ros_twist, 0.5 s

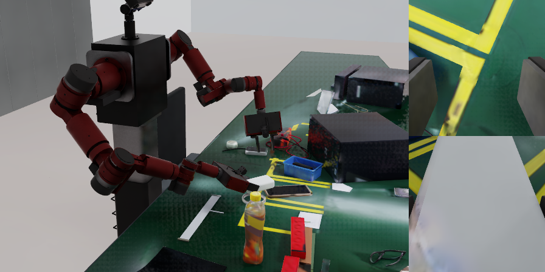R 539 -119 66, 63 62 -46, 69 -72 -2, 63. L 539 126 121, 23 -27 -93, -91 -41 -11, 49. Camera 943 -1741 866, -32 88 -34, 94 34 0

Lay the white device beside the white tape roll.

right_twist: {linear: {x: 0.135, y: -0.186, z: -0.043}, angular: {x: -0.07, y: 0.06, z: -1.08}}
right_gripper: {position: 0.022}
left_twist: {linear: {x: 0.199, y: 0.101, z: -0.033}, angular: {x: -0.58, y: -0.30, z: 1.00}}
left_gripper: {position: 0.046}
